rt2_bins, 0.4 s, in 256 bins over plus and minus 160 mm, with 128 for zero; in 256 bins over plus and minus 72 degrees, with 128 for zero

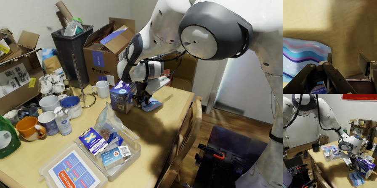R 545 -203 67, -1 1 -100, 24 97 1, 50. Camera 214 420 673, 39 -70 -60, -88 -48 0

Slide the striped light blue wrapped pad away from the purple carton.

0 131 126 102 128 128 128 253
